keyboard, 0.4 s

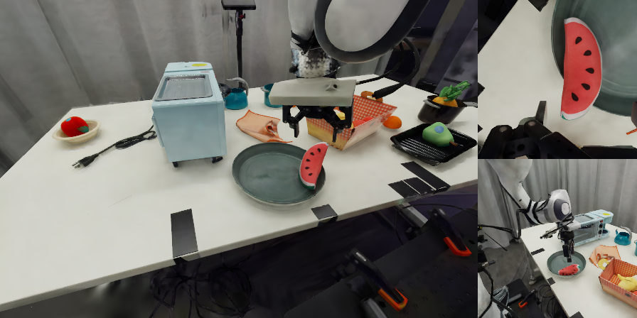R 181 261 411, 22 97 8, -85 15 51, 85. Camera 387, -2 62 79, 100 3 0

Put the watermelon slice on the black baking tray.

> a12 f2 s4 e1 x1
